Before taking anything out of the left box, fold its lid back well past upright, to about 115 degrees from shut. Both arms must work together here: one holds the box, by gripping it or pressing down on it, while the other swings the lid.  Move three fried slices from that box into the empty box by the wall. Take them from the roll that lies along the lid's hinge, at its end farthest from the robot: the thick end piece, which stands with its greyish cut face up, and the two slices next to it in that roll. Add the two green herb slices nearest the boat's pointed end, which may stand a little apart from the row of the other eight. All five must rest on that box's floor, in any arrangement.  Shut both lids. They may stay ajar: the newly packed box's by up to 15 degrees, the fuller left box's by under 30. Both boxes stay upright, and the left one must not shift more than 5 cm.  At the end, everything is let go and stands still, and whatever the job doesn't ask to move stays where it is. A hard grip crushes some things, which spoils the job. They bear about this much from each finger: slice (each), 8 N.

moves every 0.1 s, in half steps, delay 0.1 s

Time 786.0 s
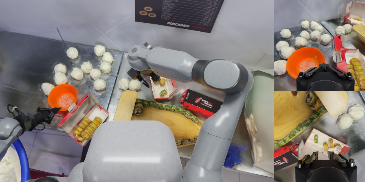C564 R523761394526595519436502577029e568643331 L404776362546565560580499440000e351688239

R541504485500516507500e521480481
R562506478499526510500e534472468
R580506469499536513500e543466460
R593506463501544516500e553462449
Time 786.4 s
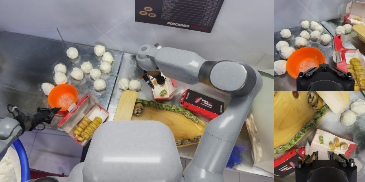C564 R531762390522597514448500585029e572639327 L404776362546565560580499440000e351688239

R602506455500550519500e558460438
R605506448501556521500e561462432
R607508445504562521500e562468426
R602510436504566521500e564474422
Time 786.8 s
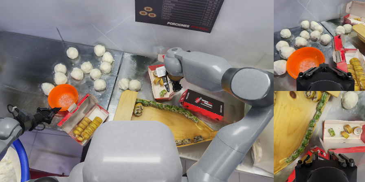C564 R550765381511599508483494598029e583632315 L404776362546565560580499440000e351688239

R596512431503568519500e562482424
R583516427500566519500e558488424
R572518424499562517500e552494430
R559520426498558516500e548500435
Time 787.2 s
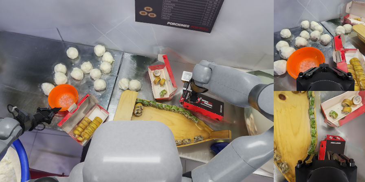C564 R567768366500600507532493594029e594628300 L404776362546565560580499440000e351688239

R543520431497552514500e541504442
R532518439497542509500e533506455
R520516451495530508500e523506466
R509510470496516505500e516504480
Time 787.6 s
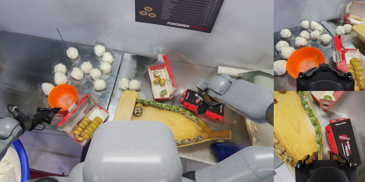C564 R576772353494600506563499578029e601629290 L404776362546565560580499440000e351688239

R505504490499506503500e506502491
hold
hold
hold
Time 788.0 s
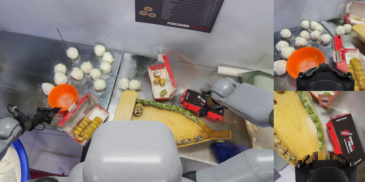C564 R577773351493600506566501575029e603629288 L404776362546565560580499440000e351688239

hold
R497512499
R496524501
R492530498e478498536
R493530500e473494539
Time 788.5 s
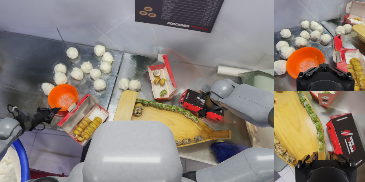C564 R576775351492599506566501575029e603630290 L404776362546565560580499440000e351688239

R505530497498500494500
R501530497
R494530499
R493530500
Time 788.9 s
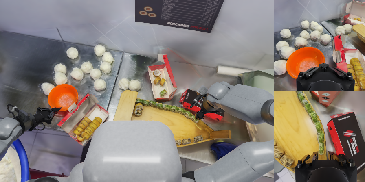C564 R575781351494600506567500575029e600631296 L404776362546565560580499440000e351688239

R496526501e492508524
R497520499e491506520
R503518498
R503520501
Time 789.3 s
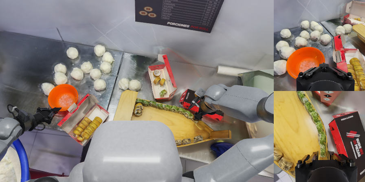C564 R574786351494600506567500575029e599633300 L404776362546565560580499440000e351688239

R501520502
R498520501
R498512501500502500495
R500504500498502501495
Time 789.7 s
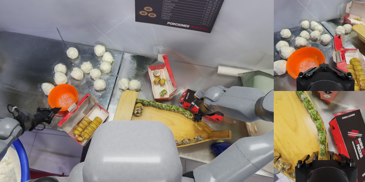C564 R575789351494600506567500574029e600635302 L404776362546565560580499440000e351688239

R501500502501500502495
R501500502500500500495
R500500500500500500495
R498500501500500500495
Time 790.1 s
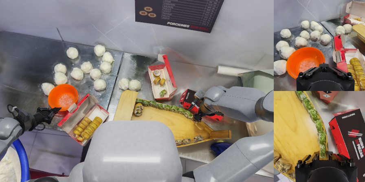C564 R575790351493600506567500574022e600635302 L404776362546565560580499440000e351688239

R498500501500498500495
R500500500500500500495
R500500500500500500495
R500500500500500500495
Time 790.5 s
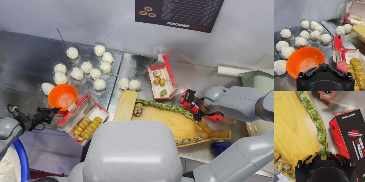C564 R575789351494600506567500574016e600635302 L404776362546565560580499440000e351688239

R500500500500500500495
hold
hold
hold
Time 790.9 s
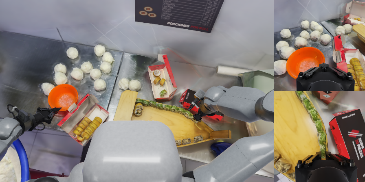C564 R575789351494600506567500574013e600635302 L404776362546565560580499440000e351688239

hold
R500488500
R500476500
R500470500
R500470500
R500480500
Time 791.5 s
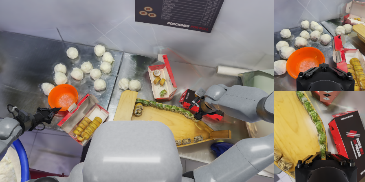C564 R574785351493600506567500574013e599633300 L404776362546565560580499440000e351688239

R502480499
R501474497
R500470500e484474487
R501470502e481472486
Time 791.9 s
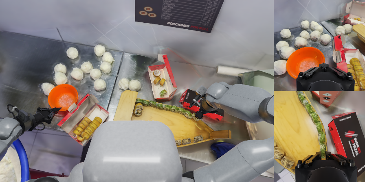C564 R574781351493600506567500574013e598630297 L404776362546565560580499440000e351688239

R503468501
R502472499
R502472499
R501472497
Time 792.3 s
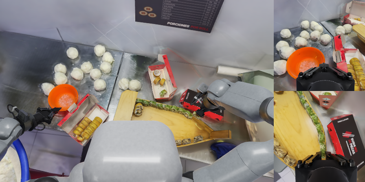C564 R574775351493600506567500574013e596625294 L404776362546565560580499440000e351688239

R502468499
R502468499
R501468502e479474485
R501470502e475474488
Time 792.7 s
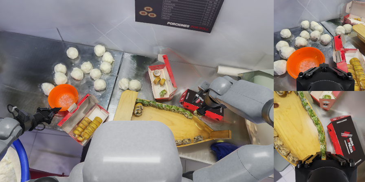C564 R574769351493600506567501574013e594622290 L404776362546565560580499440000e351688239

R504470499
R502482499
R502494499
hold
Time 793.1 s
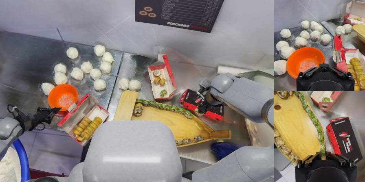C564 R574765352493600506567500574013e591619288 L404776362546565560580499440000e351688239

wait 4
R498498501500496500500e498500501
R490496511501490497500e495500508
R483494525502478496500e491502520
R471492536501468494500e486504530
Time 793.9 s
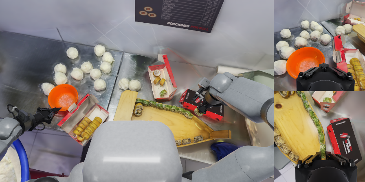C564 R573764352494600505563499578013e591619289 L404776362546565560580499440000e351688239

R462492544499460491500e481508541
R450490552499452491500e477510549
R442490557498446489500e474514555
R436490559498442487500e472518559
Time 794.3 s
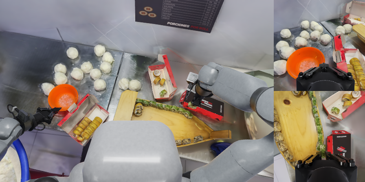C564 R566762361499600503536497593013e587620297 L404776362546565560580499440000e351688239

R425492561500442486500e468522561
R420492560499440484500e468526564
R415492560499440484500e466532565
R412490562500444486500e465534563
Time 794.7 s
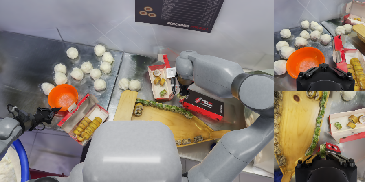C564 R552759373510599505493496600013e581625309 L404776362546565560580499440000e351688239

R410488559502448484500e464538562
R408486557502452484500e464540559
R411486553504458488500e467542555
R416486550507464488500e471542547
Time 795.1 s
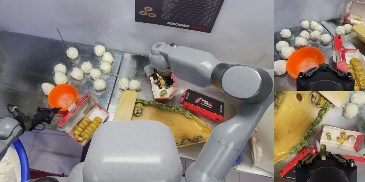C564 R536756386520597511457498590013e574632320 L404776362546565560580499440000e351688239

R423486543505470490500e472540542
R430488536505474492500e475536535
R443488530504480495500e481528526
R458492520503488498500e486522519
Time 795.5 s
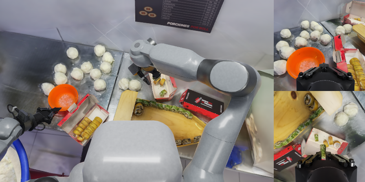C564 R523752394524595520439499580013e569639328 L404776362546565560580499440000e351688239

R474494512503494498500e493514512
R489498505e498506504
R494500502
hold
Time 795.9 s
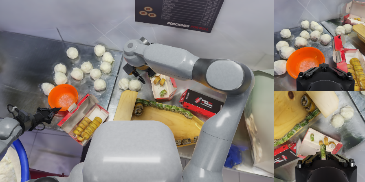C564 R518751396525594523436498577013e567641330 L404776362546565560580499440000e351688239

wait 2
R502512503
R507524503
R511530502
R513530501
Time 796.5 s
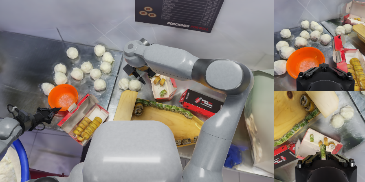C564 R519754397525594523436498577013e567643331 L404776362546565560580499440000e351688239

R513530501
R513532501
R512530500e499504503
R512530500e499504503
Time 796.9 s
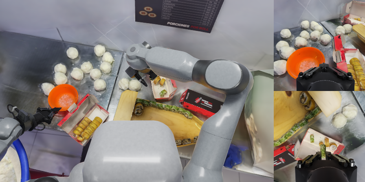C564 R521759397525594523436498577013e568645332 L404776362546565560580499440000e351688239

R512530500
R510530501
R513530501
R513530501
